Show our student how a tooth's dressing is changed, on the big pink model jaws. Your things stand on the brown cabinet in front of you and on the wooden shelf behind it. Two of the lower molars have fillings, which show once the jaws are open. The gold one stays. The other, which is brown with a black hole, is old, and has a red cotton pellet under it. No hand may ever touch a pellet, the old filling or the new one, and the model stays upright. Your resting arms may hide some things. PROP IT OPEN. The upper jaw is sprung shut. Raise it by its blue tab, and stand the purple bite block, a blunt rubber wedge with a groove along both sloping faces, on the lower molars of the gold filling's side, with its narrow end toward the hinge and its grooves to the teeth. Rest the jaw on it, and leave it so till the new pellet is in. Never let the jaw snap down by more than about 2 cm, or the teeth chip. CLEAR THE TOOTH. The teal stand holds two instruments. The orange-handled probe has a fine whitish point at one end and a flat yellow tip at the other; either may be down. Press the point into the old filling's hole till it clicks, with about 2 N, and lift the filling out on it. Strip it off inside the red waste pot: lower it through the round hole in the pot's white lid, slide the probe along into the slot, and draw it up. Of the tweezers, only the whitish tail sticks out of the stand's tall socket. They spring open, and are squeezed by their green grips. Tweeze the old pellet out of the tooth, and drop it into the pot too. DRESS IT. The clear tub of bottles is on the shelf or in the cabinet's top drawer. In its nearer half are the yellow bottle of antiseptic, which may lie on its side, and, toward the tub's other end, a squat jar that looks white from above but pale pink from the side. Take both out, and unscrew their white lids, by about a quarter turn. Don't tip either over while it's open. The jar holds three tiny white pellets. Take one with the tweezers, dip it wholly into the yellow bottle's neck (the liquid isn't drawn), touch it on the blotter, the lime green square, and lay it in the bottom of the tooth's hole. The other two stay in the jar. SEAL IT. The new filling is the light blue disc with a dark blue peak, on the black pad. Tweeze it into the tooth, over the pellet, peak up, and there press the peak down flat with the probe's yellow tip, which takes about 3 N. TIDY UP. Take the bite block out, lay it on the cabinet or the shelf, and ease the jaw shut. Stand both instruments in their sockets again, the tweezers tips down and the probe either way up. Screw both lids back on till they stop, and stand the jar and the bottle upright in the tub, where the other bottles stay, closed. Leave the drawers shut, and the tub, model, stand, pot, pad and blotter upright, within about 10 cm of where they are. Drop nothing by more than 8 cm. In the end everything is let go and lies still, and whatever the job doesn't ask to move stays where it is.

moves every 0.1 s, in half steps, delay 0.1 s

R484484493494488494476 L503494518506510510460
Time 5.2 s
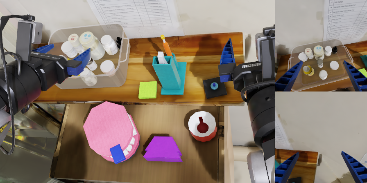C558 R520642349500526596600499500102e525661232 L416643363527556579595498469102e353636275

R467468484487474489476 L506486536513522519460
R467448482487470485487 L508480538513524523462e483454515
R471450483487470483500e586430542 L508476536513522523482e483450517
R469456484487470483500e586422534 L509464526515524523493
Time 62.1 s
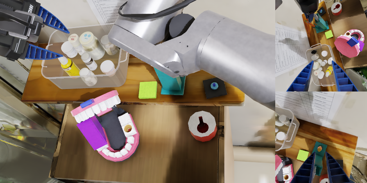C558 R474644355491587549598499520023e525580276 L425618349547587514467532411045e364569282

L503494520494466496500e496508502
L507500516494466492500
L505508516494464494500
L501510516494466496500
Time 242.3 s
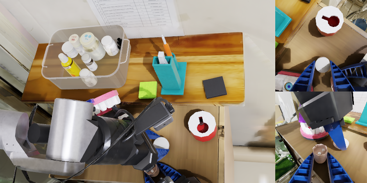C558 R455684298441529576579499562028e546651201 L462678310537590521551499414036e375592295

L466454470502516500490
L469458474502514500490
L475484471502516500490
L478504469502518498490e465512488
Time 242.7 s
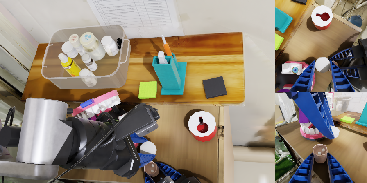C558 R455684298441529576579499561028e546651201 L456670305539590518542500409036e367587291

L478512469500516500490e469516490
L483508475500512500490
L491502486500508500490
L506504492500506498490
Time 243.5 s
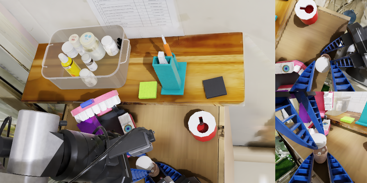C558 R455684298441529576579499561028e546651201 L453673298542590513529500404036e363589290

L514506493500506500490
L510504496
L504502498
hold
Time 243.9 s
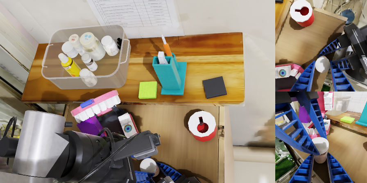C558 R455684298441529576579499561028e546651201 L455674297542590511527499404036e365590291

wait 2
L502506500502502500490
L502512502504502502490
L500512500
L500510500
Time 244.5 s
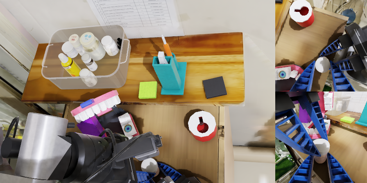C558 R455684298441529576579499561028e546651201 L456675297542590512526501403036e365591291

L498510500
L498510502
L498506502
hold
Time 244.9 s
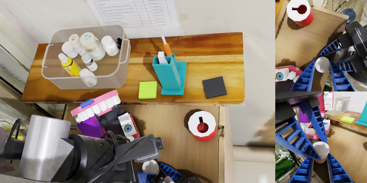C558 R455684298441528576579499562028e546650201 L456677297542590512525501403036e366592292

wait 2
L498502502
L500504502
R498500500500492500490 L500504502502512500490
R498500498500482500490 L498502500502524500490
R498498500502478498490 L498500502500526500490
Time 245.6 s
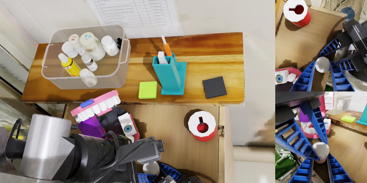C558 R455684298438529573577500564028e548649203 L456678297543590510519502402036e366592292

R500498502502478498490 L498500504498528500490
R498498502502478500490 L498500504500528500490
R500498502502478500490 L500500504500526500490
R500498500502478498490 L498500502500528500490
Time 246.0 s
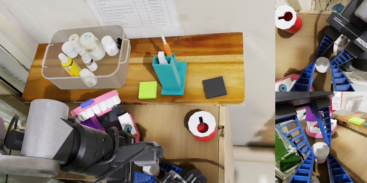C558 R454684298428529563566500575028e556641214 L456678296544590500497502400036e365592291

R500498502502478498490 L498500502500528500490
R498498500502478500490 L498500502500526500490
R500498502502478498490 L500500504500528500490
R500498502502478498490 L500500502500528500490
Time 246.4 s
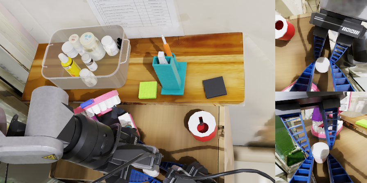C558 R454684298419529551553500585028e560633225 L456678296543590491475502403036e365593292

R500498502502478498490 L500500504500528500490
R500498500502478500490 L498500502500528500490
R500498500502476500490 L498500502500528500490
R500498500502476500490 L498502502500528500490e514524507
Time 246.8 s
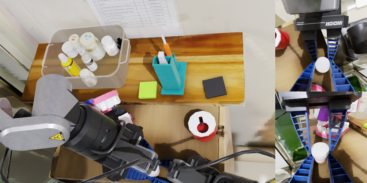C558 R454684297412529538540500592028e561626235 L455677296540590481455502411036e368596293

R500498502502478498490 L500500504500528500490e516524507
R500500500500478498490 L500500502500528502490
R498498500502478500490e488494531 L500500502500528502490
R498498500502478500490e485500527 L500500502500530500490
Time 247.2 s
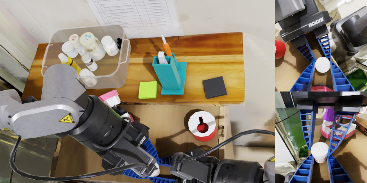C558 R454684297407529523524500597028e560621243 L455678296535590473437501423036e371600295

R500498502502480500490 L500500504500530500490
R500498502502488500490 L500500502502516500490
hold
R496498498
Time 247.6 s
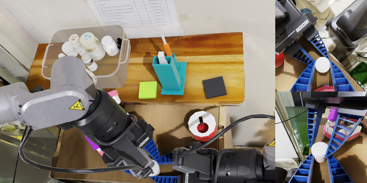C558 R455684297405529514514499599028e557621247 L455678297530590468426502433036e375601296

R498498498
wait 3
R498498500500498500520
R498498500500498500520
R498500500500500500516
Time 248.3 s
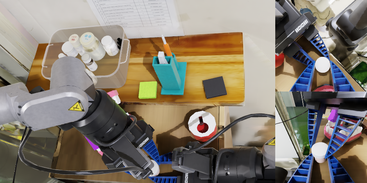C558 R454684297405529513513499599038e557621248 L455678297530590469425502433036e375601296

R502504502
hold
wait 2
R516496497
R530492497
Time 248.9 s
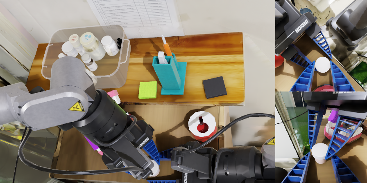C558 R454683297405529513513499599046e557621248 L455678297530590469425502433036e375601296

R522494499 L500470500
R508496502 L500440500
R502498500 L502454504
L497462520500490500490
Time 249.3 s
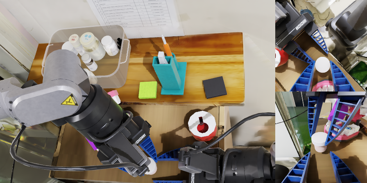C558 R458683297405529513513499599046e559619246 L455671297530590469425502433036e374598295

L490454535498480500490
L488442547500478498490
L493466526500488500490
L493466526500486500490
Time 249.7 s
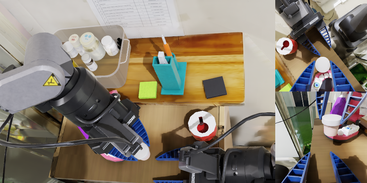C558 R458683297405529513513499599046e559619246 L453662303534590472434502425036e372593294

L490452535500480500490e494464492
L488440547502476500490e491458488
L493466528502486502490
L491470528500486500490
